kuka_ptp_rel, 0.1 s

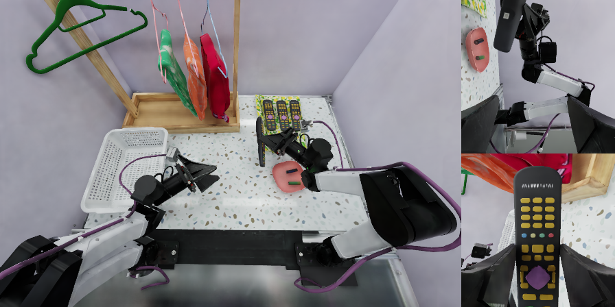R joints 12 101 33 65 -32 59, 388 -104 157, 72 69 -4, 30 -37 -88, 50. L joints -21 69 8 62 33 -91, 231 84 195, 59 -81 2, 1 3 100, 84. Camera 29 26 703, 47 0 -88, 1 -100 0

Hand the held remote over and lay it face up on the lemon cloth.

R: PTP_REL {A1 -1.66, A2 0.72, A3 2.48, A4 -3.84, A5 -3.94, A6 -4.52}
R: GRIP(8.6)
L: GRIP(83.7)
